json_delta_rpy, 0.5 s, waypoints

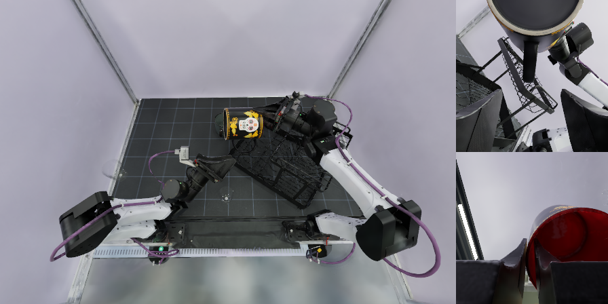R 306 -68 392, 53 85 5, -13 14 -98, 7. L 193 19 284, 66 -65 38, -60 -15 79, 68. Camera -111 15 856, 50 1 -87, -1 -100 -2

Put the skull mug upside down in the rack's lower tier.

{"right": {"position": {"x": 2.7, "y": -0.4, "z": -3.9}, "rotation": {"roll": -0.8, "pitch": 0.4, "yaw": -0.8}, "grip": 0.00}, "left": {"position": {"x": 0.0, "y": 0.0, "z": 0.1}, "rotation": {"roll": -0.3, "pitch": -0.2, "yaw": 0.0}, "grip": 0.75}}
